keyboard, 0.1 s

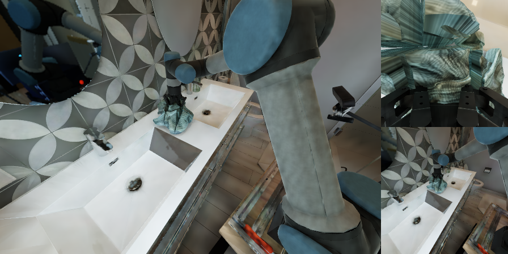R -86 448 691, 0 100 0, 97 0 -26, 32. Camera 527, 0 65 76, 100 -1 0

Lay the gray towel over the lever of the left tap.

> a4 r49 s16 e4 j1 x32
